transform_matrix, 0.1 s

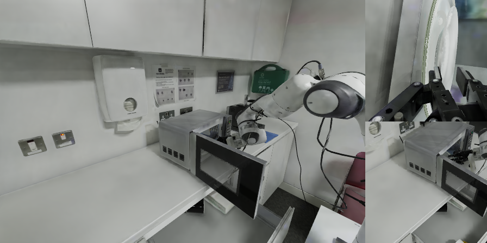R 719 -12 81, 79 51 -35, 30 18 94, 27. Camera 136 648 534, 75 -59 -31, -62 -78 -1
matrix: -0.538 0.295 0.790 0.719 0.843 0.185 0.505 -0.012 0.003 0.937 -0.348 0.081; gripper: 0.027

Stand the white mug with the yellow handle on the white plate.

matrix: -0.545 0.294 0.786 0.688 0.839 0.189 0.511 -0.032 0.001 0.937 -0.349 0.094; gripper: 0.026
